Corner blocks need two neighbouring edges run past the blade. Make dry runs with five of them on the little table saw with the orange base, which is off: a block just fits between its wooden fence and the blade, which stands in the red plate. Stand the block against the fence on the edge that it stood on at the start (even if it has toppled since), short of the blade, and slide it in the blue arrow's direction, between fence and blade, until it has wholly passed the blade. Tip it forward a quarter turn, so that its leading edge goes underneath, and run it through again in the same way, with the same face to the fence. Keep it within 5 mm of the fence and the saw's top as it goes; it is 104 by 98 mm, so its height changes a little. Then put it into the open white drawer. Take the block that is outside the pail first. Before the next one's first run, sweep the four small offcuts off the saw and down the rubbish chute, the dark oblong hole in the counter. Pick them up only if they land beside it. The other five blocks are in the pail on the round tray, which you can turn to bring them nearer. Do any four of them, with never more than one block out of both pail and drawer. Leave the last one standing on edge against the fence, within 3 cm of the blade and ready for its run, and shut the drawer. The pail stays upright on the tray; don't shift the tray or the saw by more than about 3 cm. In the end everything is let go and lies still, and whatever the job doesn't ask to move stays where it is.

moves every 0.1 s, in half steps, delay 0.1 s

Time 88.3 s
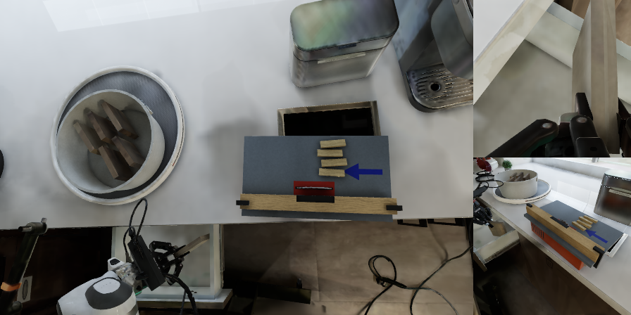C576 R421730220551580531555497416017e433578155

R475560514497500507490
R479550515497500507490
R483542515498500506490
R487538516
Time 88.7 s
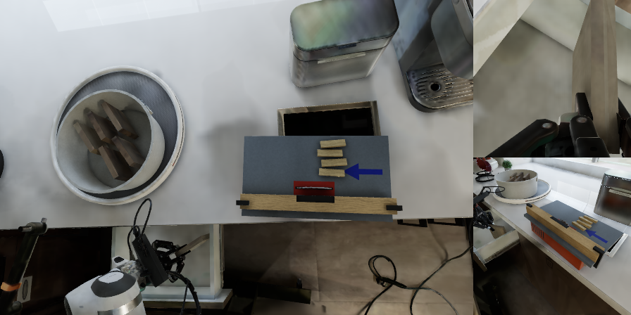C576 R419736220550581530555498416017e432580164

R490534515
R490534513
R490534513
R490528513
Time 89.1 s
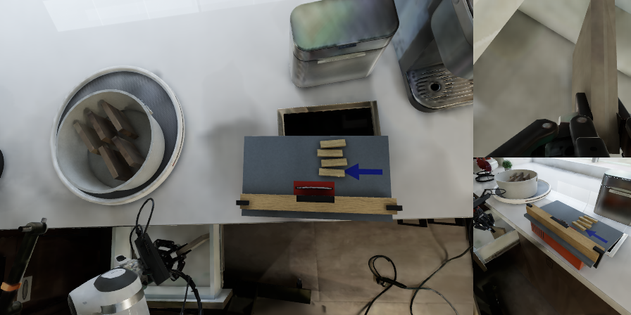C576 R419739220549582530555498416017e432582168

R492522514
R492518514
R492514514
R493512512
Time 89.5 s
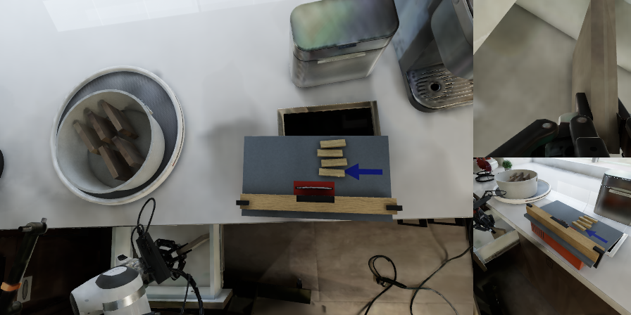C576 R419740220549582529554498416017e431583171

R493512512
R494510510
R495510507
R499506504
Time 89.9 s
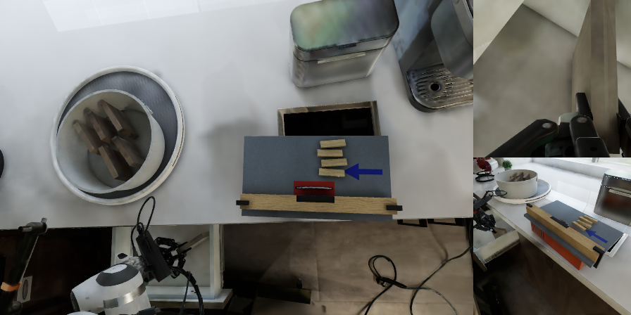C576 R418741222548582530555498416017e431584172

hold
hold
hold
hold
